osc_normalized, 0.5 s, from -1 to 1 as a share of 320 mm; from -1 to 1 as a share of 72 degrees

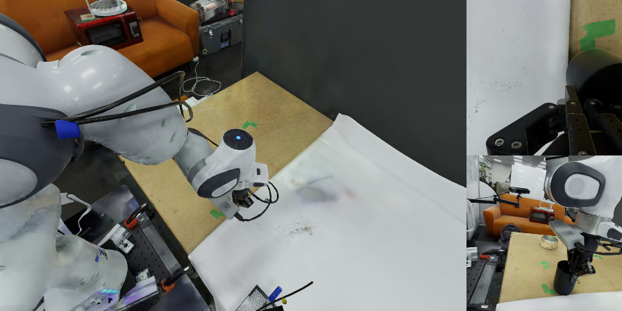R 451 -92 97, 0 0 -100, -5 100 0, 5. Camera 224 -339 848, 38 44 -82, 76 -65 0

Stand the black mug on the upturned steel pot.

[0.013, 0.160, 0.191, 0.000, 0.000, 0.000, 1.00]
